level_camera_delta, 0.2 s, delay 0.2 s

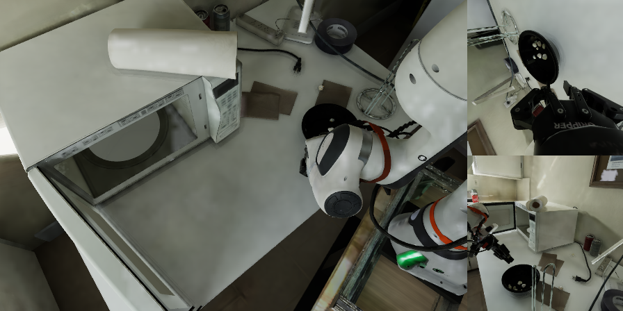R 232 780 426, 8 66 74, -50 67 -55, 40. Camera 864, 0 89 45, 100 0 0

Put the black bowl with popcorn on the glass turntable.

R520534520499501499501
